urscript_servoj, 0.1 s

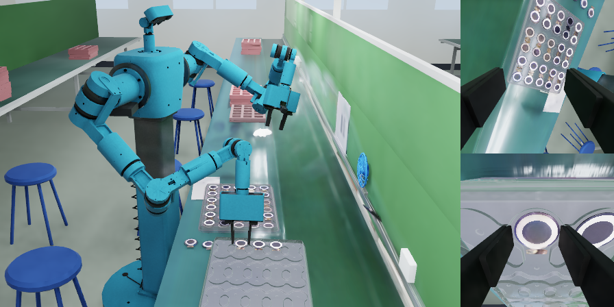R joints 144 -79 37 81 37 -114 122, 502 -370 98, 5 -21 -98, 96 26 0, 45. L joints -146 -81 133 -102 -73 113 -25, 460 189 324, -13 -37 -92, -74 -58 34, 58. Camera 938 -1680 900, -32 88 -34, 94 34 0
servoj([2.5093, -1.3728, 0.6457, 1.4161, 0.6539, -1.9954, 2.1252]) # right
rq_move(96) # right
servoj([-2.5538, -1.4152, 2.3138, -1.7762, -1.2808, 1.9738, -0.4291]) # left
rq_move(49) # left

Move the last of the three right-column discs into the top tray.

servoj([2.5458, -1.3751, 0.6713, 1.4468, 0.6831, -2.0556, 2.1328]) # right
rq_move(95) # right
servoj([-2.5474, -1.4203, 2.3168, -1.7788, -1.2752, 1.9671, -0.4254]) # left
rq_move(51) # left
